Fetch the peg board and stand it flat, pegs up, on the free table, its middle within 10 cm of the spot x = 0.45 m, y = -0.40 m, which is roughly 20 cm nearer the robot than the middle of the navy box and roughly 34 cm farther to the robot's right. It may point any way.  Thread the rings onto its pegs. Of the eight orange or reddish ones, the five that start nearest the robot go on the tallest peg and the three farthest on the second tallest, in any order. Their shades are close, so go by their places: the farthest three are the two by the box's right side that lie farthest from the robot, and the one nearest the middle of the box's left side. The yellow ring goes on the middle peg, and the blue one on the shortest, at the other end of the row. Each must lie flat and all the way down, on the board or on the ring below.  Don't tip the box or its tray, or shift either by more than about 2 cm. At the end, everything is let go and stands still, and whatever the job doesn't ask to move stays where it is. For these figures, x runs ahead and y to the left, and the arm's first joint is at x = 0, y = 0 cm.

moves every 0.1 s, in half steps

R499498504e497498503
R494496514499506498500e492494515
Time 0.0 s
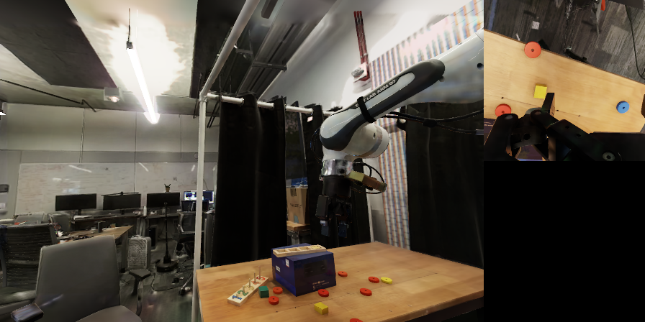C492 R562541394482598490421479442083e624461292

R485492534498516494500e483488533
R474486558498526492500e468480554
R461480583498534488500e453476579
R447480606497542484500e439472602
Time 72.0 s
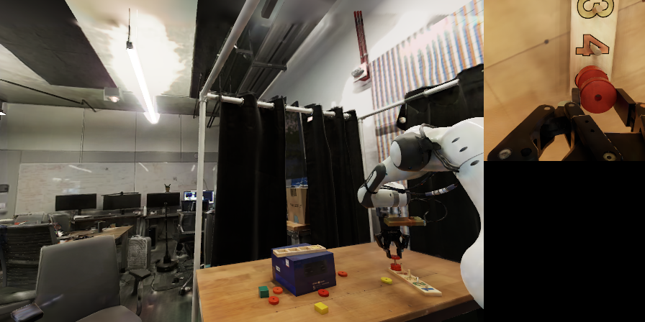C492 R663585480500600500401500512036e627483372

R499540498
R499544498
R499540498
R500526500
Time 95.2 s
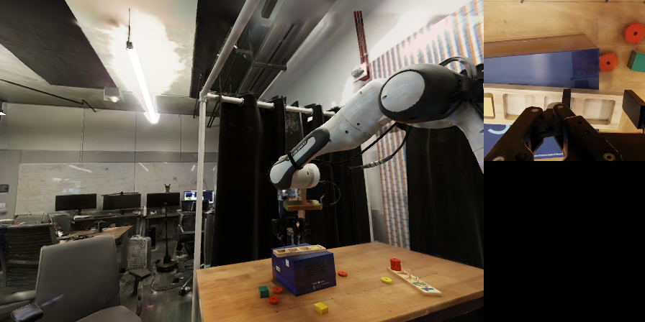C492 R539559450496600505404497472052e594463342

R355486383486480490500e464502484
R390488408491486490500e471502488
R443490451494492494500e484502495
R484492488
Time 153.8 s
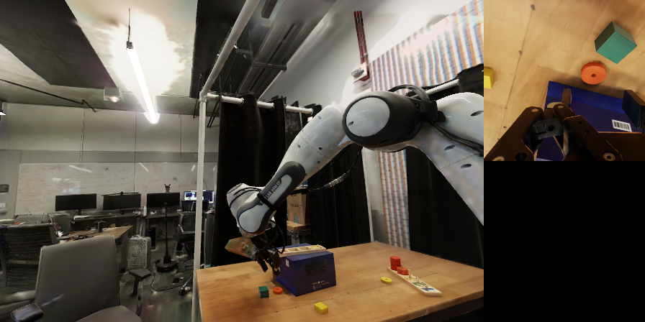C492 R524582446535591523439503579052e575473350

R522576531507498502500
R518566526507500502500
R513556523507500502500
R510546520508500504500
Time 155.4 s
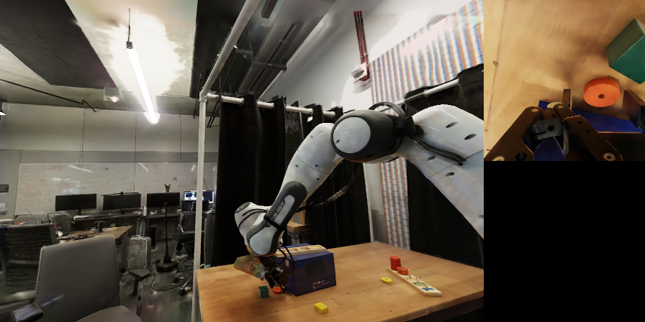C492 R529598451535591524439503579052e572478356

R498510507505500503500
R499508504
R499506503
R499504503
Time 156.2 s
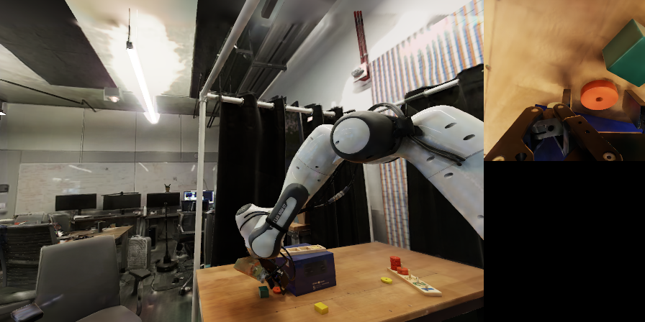C492 R529599452534591525439501579052e573478357

hold
R500498500500500500460
R500498500500500500460
R500498500500500500460
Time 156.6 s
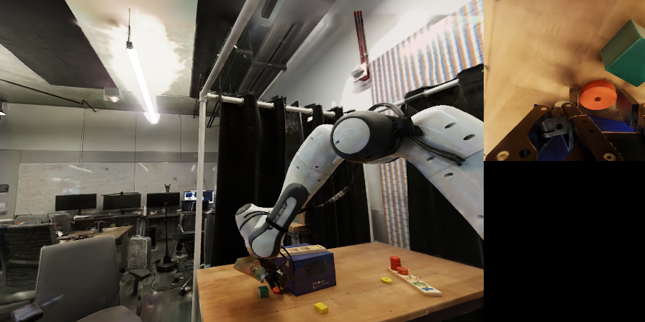C492 R529599452533591526439500579038e573478357

R501500497500500500460
R496484493500500500465
R490468488500500500465
R480422475500500500465
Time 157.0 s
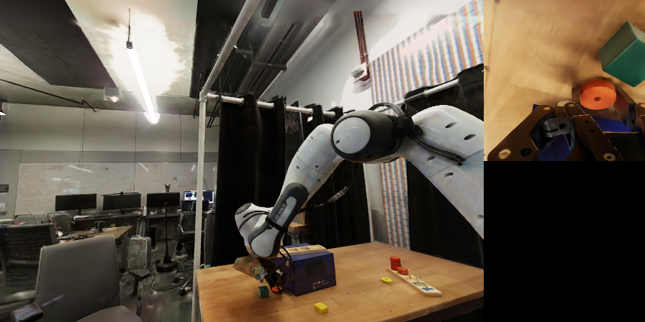C492 R528598452533591526438500579036e573477356

R472380465
R480344456
R489326451
R509326449
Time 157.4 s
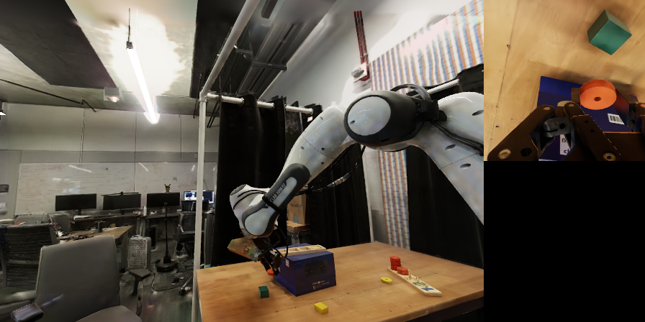C492 R525578448533590528439498579036e578471349

R526330450493498498490
R546340452493498498490
R557346453491498499490
R564352451492496500490
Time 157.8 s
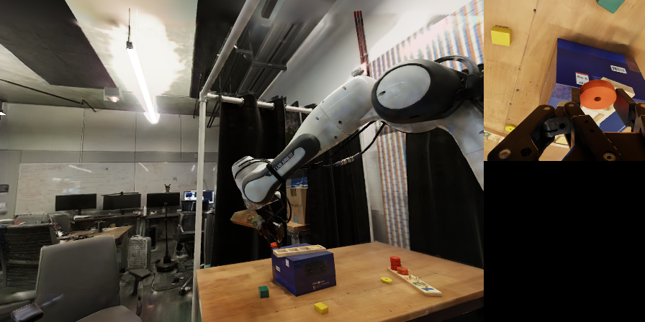C492 R530553444534590528440497580036e586464340

R571356453492496500490
R576358454492496500490
R580360452490496501490
R557404461490496503490
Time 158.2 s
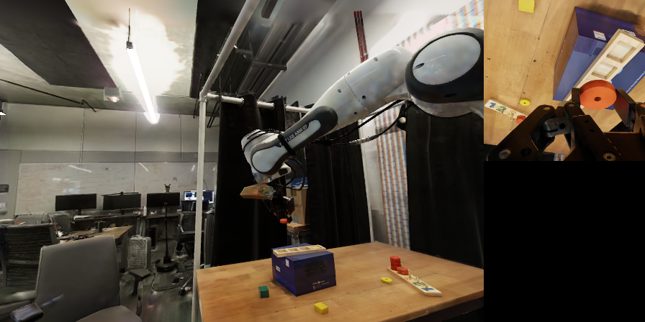C492 R540532440535589529440497580036e594459331

R532448469490496503490
R512484479490496501490
R505506484489496499490
R502510485489496499490
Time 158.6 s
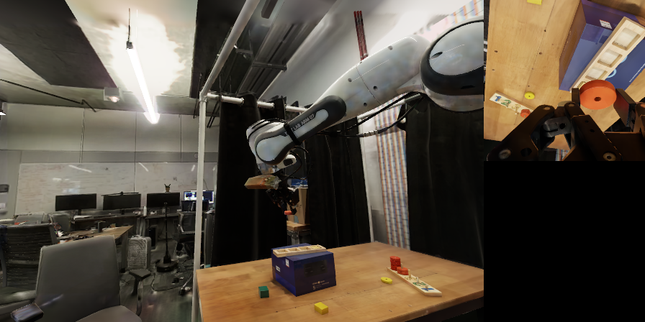C492 R543527438534590528440497580036e598458328

R500508487490496501490
R500502492492496500490
R501500496
hold
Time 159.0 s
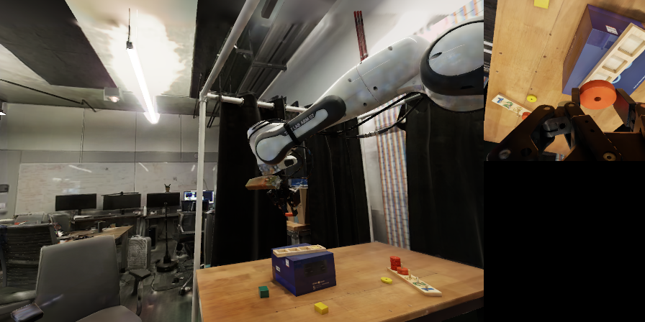C492 R544528437534591526439501579036e598458328

R497496499
R496496499
R496494501
R498496501
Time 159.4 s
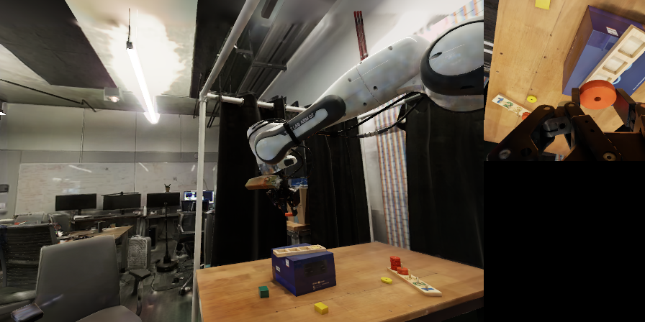C492 R543528437534591525438501579036e598458328

R499496503
hold
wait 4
R501504502e500500500
R504508507498498501490e501500502
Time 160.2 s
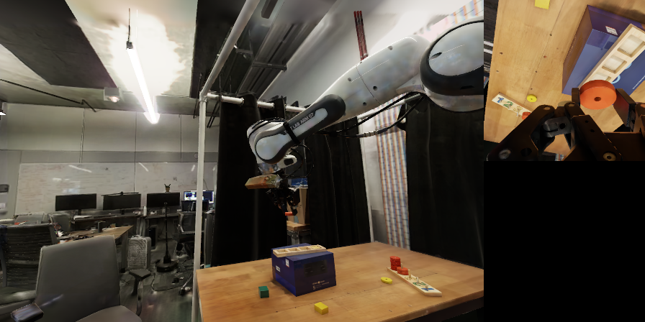C492 R543527437534591525438501579036e598458328

R508514512496494501490e501500504
R515522521493490504490e502500506
R522530531491486505490e503502510
R527540540490480507490e504502511
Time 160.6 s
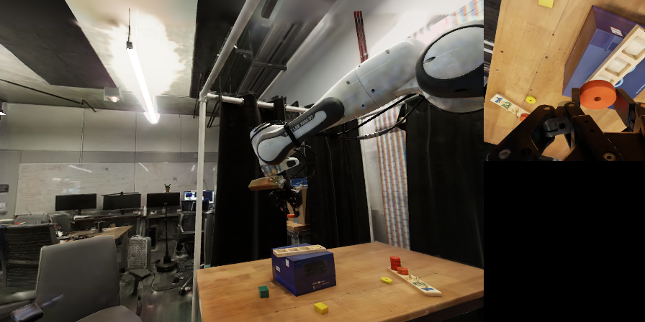C492 R546530439532592522435504576036e597459329

R536548548488478510490e504502513
R544556554487474512490e507502515
R553560557488472514490e509502516
R563564560488470516490e512502517
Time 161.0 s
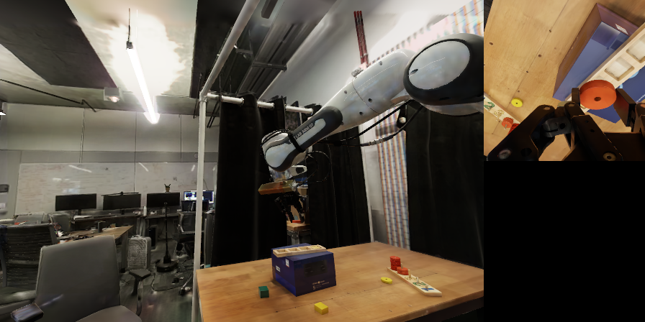C492 R553537447525595517426507567036e598459333

R571564562490468516490e514502517
R580566563493466517490e516502518
R587566565497466518490e519504519
R597566564499466517490e523504520
